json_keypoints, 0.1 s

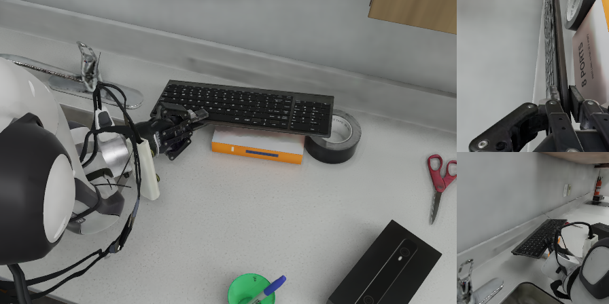R 634 -26 111, 74 -66 -9, -20 -9 -97, 13. Camera 76 -250 808, 57 17 -80, 28 -96 0
{"arm": {"points": [545.1, 53.8, 121.7, 637.6, -24.2, 126.8, 630.9, -27.3, 94.5]}}

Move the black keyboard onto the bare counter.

{"arm": {"points": [544.7, 53.5, 121.9, 636.3, -24.7, 120.5, 632.2, -26.6, 101.0]}}
